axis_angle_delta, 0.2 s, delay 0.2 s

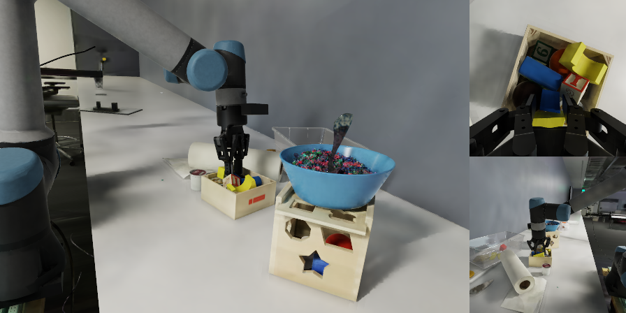R 462 30 79, -1 -22 -98, -84 -53 13, 36. Camera 126 -626 350, 43 85 -31, 90 -44 5

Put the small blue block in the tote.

position: -0.1 0.1 -0.1; rotation: -0.98 -0.16 0.10 0.3; gripper: 0.4
